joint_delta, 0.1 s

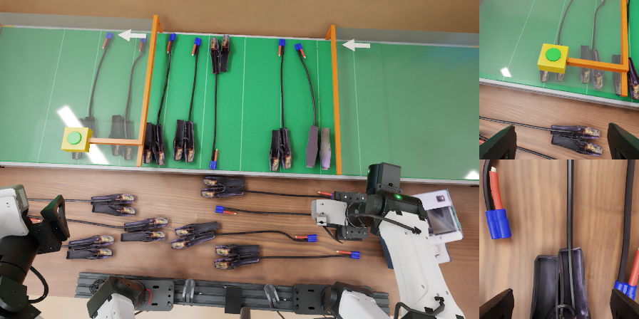R joints -12 80 43 -55 -12 -101, 203 -256 59, 1 21 -98, 100 -2 1, 66. L joints 52 45 59 -62 31 30, 194 360 281, 76 14 -64, 18 -98 -1, 64. Camera 145 3 858, 25 -1 -97, 3 -100 2

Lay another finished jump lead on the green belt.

R502504496499504496500 L503507507502496498501
